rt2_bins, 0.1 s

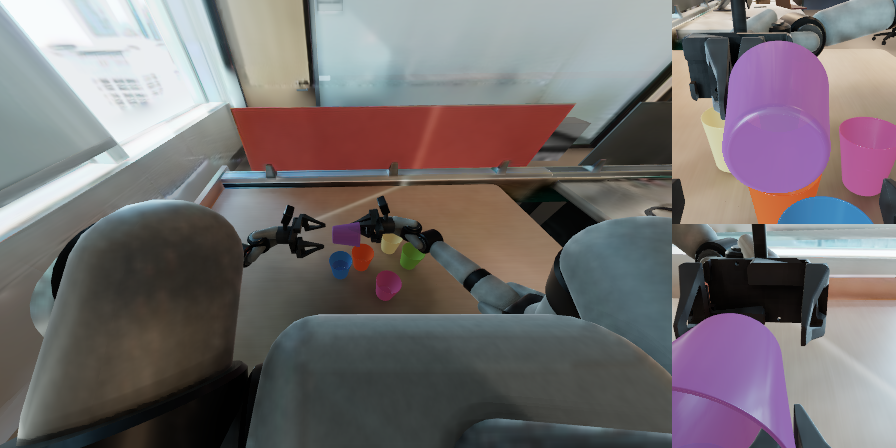R 485 10 176, -5 100 0, 100 5 1, 5. L 448 107 176, -1 -100 -1, -100 1 0, 84. Base. Camera 64 60 628, 69 0 -72, 0 -100 0

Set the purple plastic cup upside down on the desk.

0 128 129 128 129 128 128 255 129 128 129 127 128 128 17 128 128 128
